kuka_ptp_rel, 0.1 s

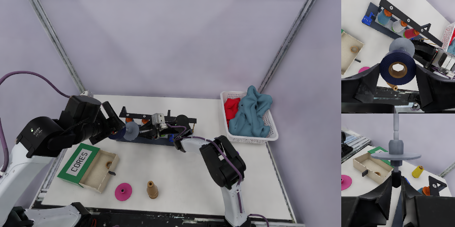R joints 34 121 73 71 -68 1, 326 108 220, -25 96 14, 92 18 35, 18. L joints -34 72 97 -70 -20 -56, 264 166 340, 74 -8 -67, 31 -84 44, 72. Camera -73 -54 849, 63 3 -77, 5 -100 0

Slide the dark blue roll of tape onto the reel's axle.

R: GRIP(0.0)
L: PTP_REL {A1 -0.21, A2 -0.25, A3 -1.01, A4 0.96, A5 -0.16, A6 0.02}
L: GRIP(31.1)
